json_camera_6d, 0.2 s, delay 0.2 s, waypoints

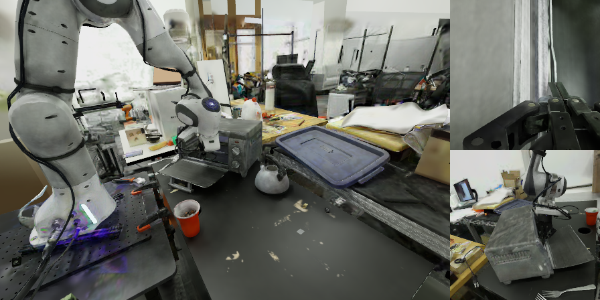R -106 37 933, -17 59 79, 45 -67 59, 3. Camera 485, -8 -90 -42
{"arm": {"position": [-0.106, 0.037, 0.933], "rotation": [-0.879, -0.453, 0.150, 0.448, -0.672, 0.589], "gripper": 0.003}}

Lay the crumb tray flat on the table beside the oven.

{"arm": {"position": [-0.109, 0.024, 0.923], "rotation": [-0.876, -0.456, 0.154, 0.448, -0.655, 0.609], "gripper": 0.000}}
